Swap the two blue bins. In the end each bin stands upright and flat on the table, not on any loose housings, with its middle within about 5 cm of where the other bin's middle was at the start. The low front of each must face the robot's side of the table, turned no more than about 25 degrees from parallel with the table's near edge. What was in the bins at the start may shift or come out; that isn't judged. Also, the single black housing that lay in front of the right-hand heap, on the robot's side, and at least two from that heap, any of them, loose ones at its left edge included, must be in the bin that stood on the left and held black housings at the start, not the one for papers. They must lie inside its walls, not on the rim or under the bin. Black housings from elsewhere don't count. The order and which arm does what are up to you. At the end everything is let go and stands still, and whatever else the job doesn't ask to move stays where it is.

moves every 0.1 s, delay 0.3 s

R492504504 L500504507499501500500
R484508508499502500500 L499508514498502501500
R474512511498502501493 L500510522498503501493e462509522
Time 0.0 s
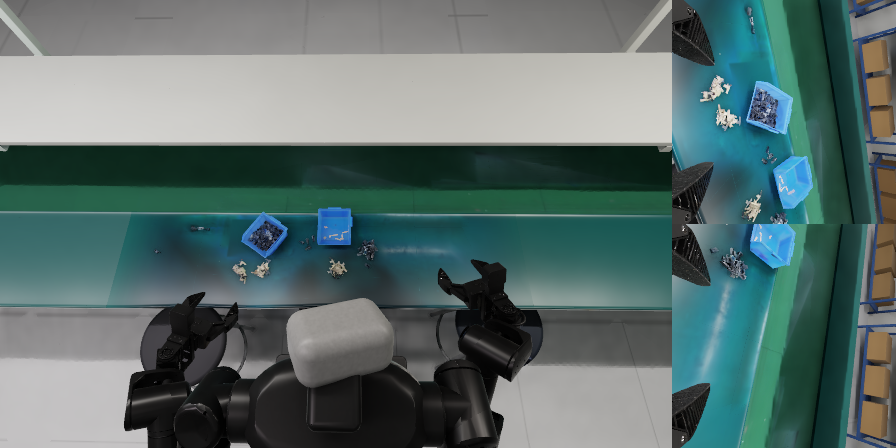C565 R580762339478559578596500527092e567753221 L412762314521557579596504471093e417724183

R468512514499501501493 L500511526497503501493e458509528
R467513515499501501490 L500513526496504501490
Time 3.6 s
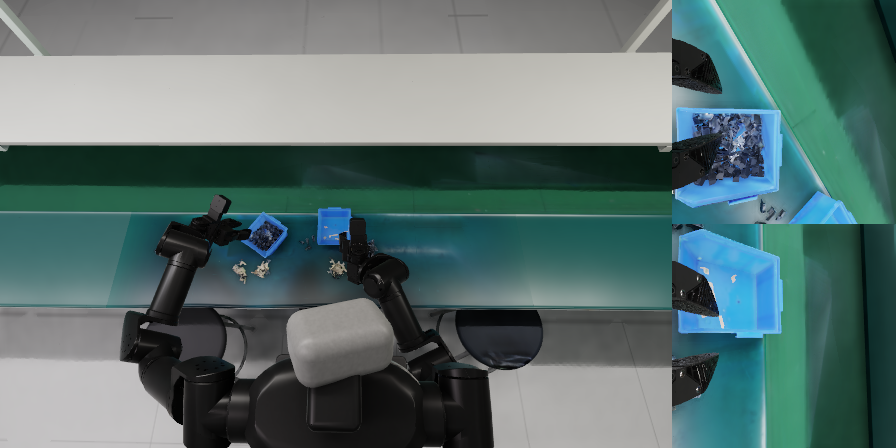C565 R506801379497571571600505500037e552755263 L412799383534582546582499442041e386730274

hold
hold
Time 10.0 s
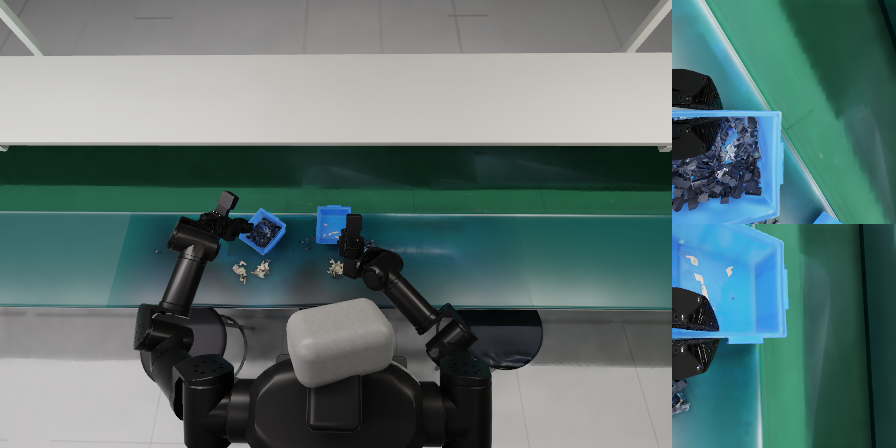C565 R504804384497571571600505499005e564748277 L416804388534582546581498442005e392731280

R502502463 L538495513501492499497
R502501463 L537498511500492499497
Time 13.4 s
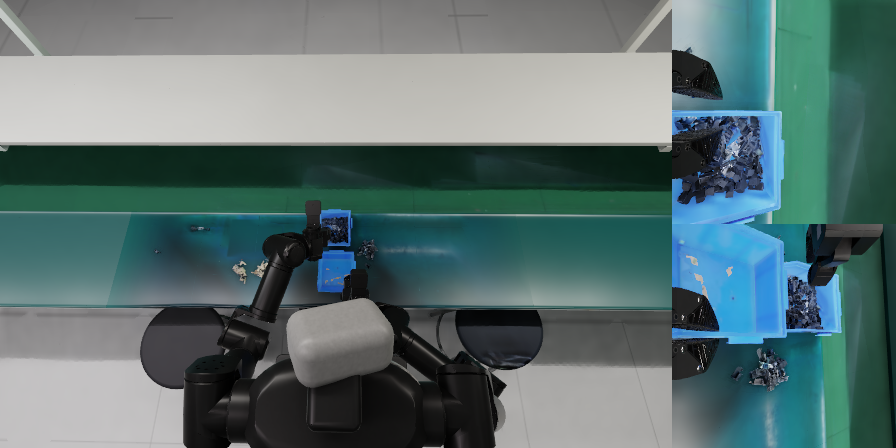C565 R506803340497571571600505499005e579752246 L477808384502583556600499499028e437749280

L500472483
L501475479502500499500
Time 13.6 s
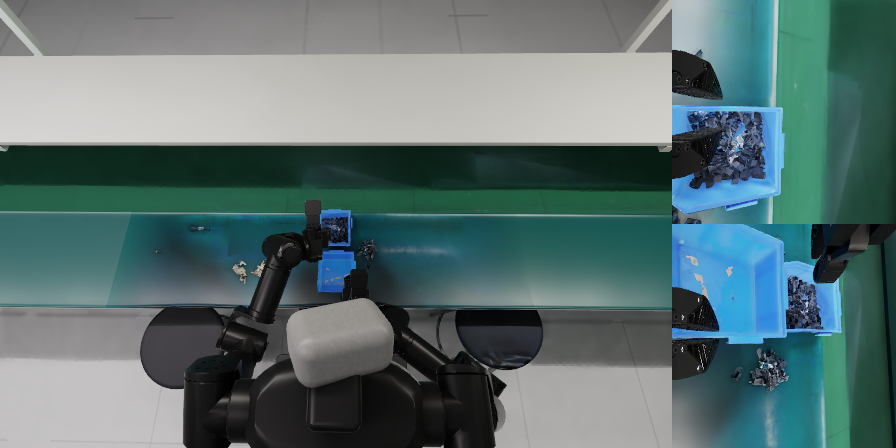C565 R506803340497571571600505499005e579752246 L478802381503583556600497499028e436750279

L502484473503500498500e484508479
L502491470504500498500e476509473
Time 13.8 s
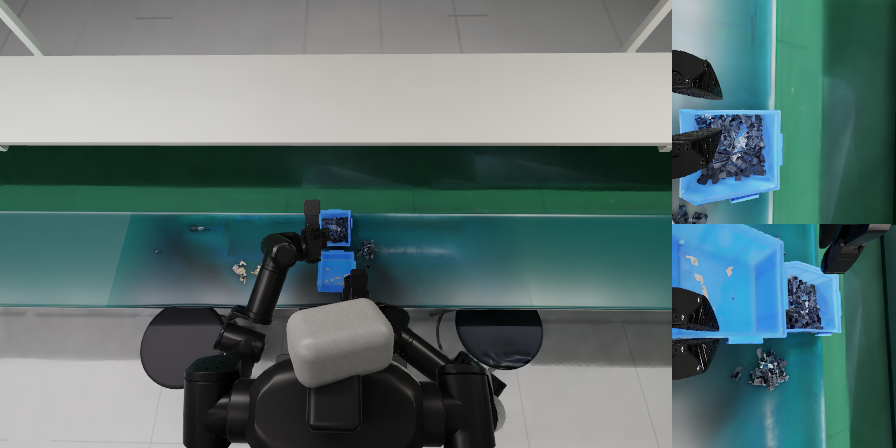C565 R506803340497571571600505499005e579752246 L477796378502583556600499499028e435750278

L500500466505500501500
L504503464505500499500
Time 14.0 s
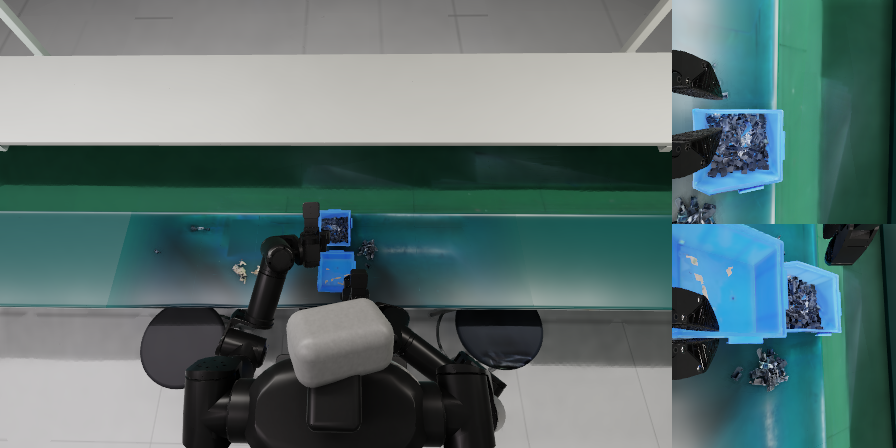C565 R506803340497571571600505499005e579752246 L478791374503582558600497499028e434752275

L505505463504500498500e479507462
L503504466504500499500e477503465
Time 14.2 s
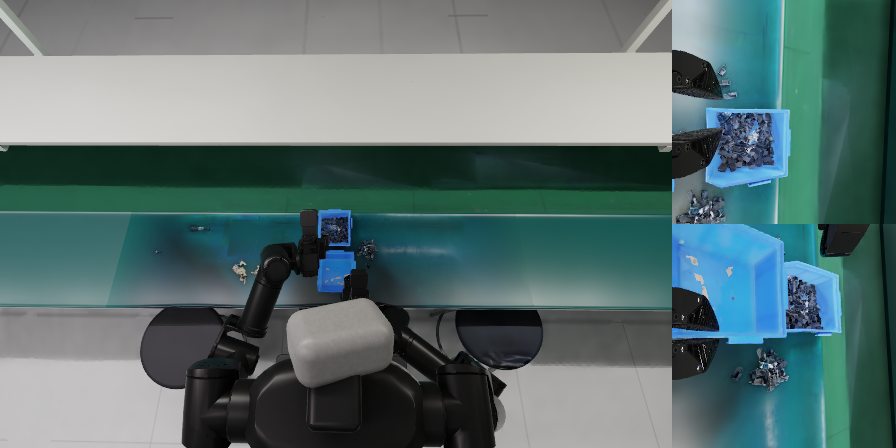C565 R506803340497571571600505499005e579752246 L477789368503580561600497499028e430753269

L502503477
L503503480502501499500
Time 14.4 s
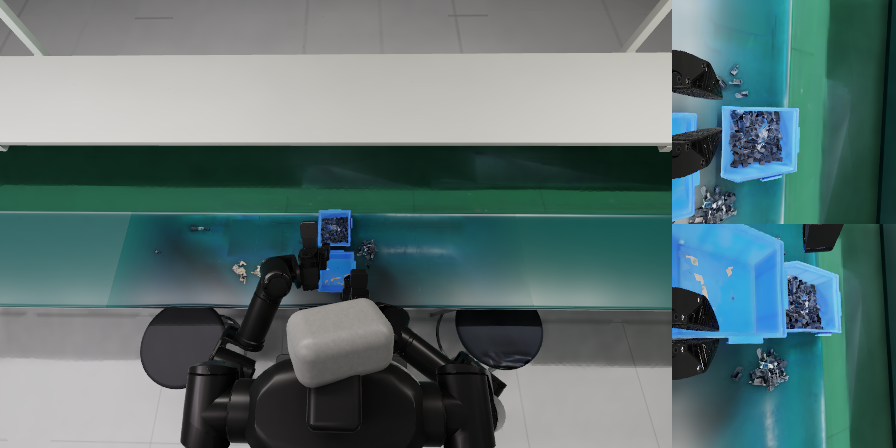C565 R506803340497571571600505499005e579752246 L478790361504577563600495500028e427755262

L501501482503500499500
L502503480502501499500
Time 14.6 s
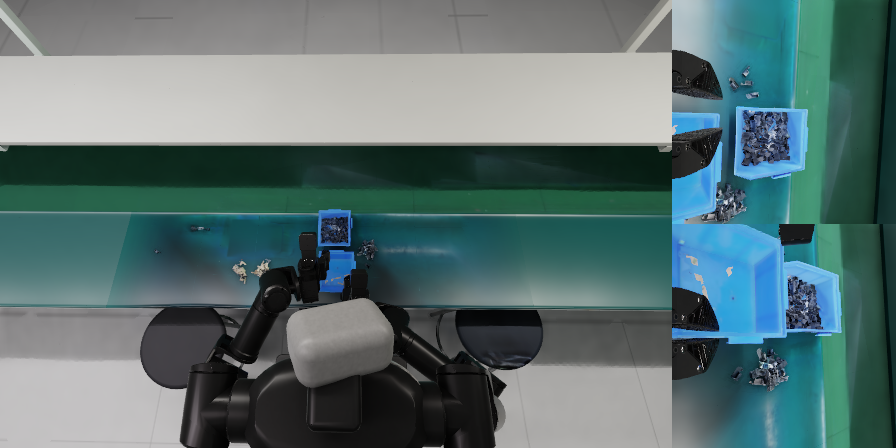C565 R506803340497571571600505499005e579752246 L478790357504576565600495500028e423756257

L503502484502501499500
L501502487
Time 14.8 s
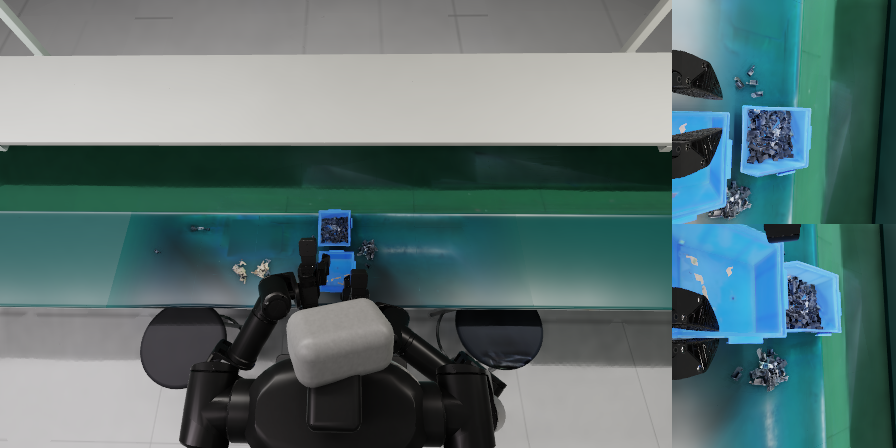C565 R506803340497571571600505499005e579752246 L478790353504575566600494500028e421756254

L502502489501500500500
L501501492
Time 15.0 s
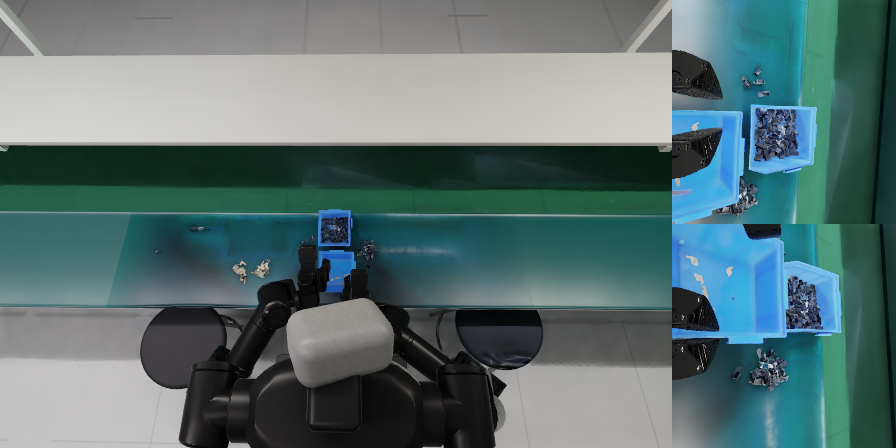C565 R506803340497571571600505499005e579752246 L478791349505573568600494499028e419756249

L502501492501500499500e491497495
L501500494e490497495
